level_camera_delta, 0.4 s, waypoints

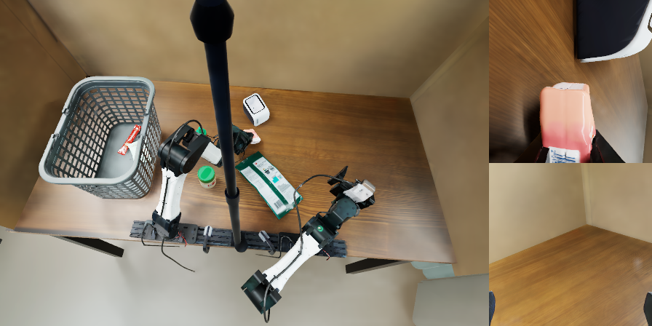R 400 793 361, 60 3 80, 79 18 -59, 102. L 39 955 636, 55 48 69, 45 -86 24, 19. Camera 988, 1 88 47, 100 -2 0

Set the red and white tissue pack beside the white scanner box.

R500500500500499499500 L498502498501499500488
